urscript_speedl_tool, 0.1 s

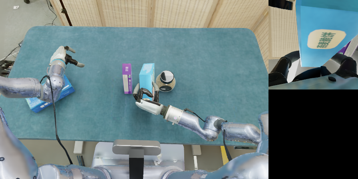R 42 686 377, 1 -1 100, -97 23 2, 49, tips 4 94 117, -9 137 136, -17 81 89, -32 82 77, -48 76 69. L -283 719 539, 70 57 43, -56 6 83, 90, tips 15 75 133, 26 155 141, 39 79 103, 47 79 80, 66 76 77. Camera 849, -1 89 46, 100 1 0

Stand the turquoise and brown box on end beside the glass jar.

speedl(in_tool([0.037, 0.001, -0.095, 0.00, 0.00, 0.00]), a=5) # right
rq_move(255) # right
set_thumb([0.000, 0.000, 0.000]) # right
set_index([0.000, 0.000, 0.000]) # right
set_middle([0.000, 0.000, 0.000]) # right
set_ring([0.000, 0.000, 0.000]) # right
set_little([0.000, 0.000, 0.000]) # right
speedl(in_tool([0.000, 0.000, 0.000, 0.00, 0.00, 0.00]), a=5) # left
rq_move(19) # left
set_thumb([0.000, 0.000, 0.000]) # left
set_index([0.000, 0.000, 0.000]) # left
set_middle([0.000, 0.000, 0.000]) # left
set_ring([0.000, 0.000, 0.000]) # left
set_little([0.000, 0.000, 0.000]) # left
